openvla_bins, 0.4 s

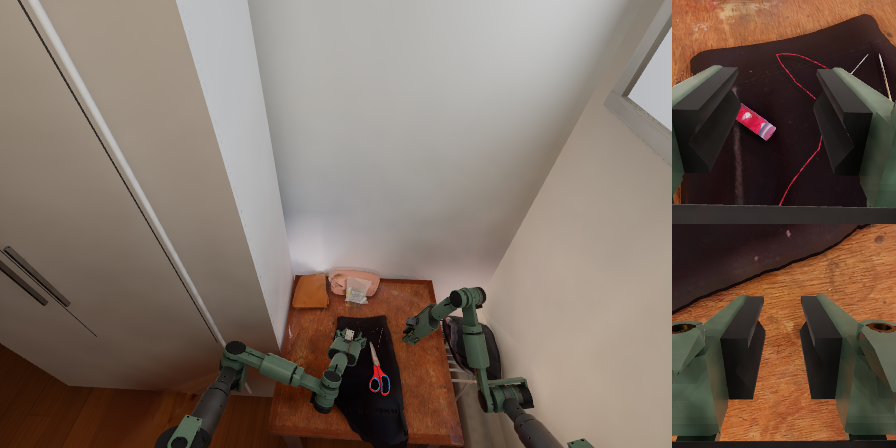R 272 430 1286, -33 59 74, 27 -69 67, 18. L 65 421 1280, 24 -7 97, 95 21 -22, 38. Camera 1299, -1 -70 -71

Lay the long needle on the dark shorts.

128 128 128 128 128 128 68 68 126 114 128 128 128 134
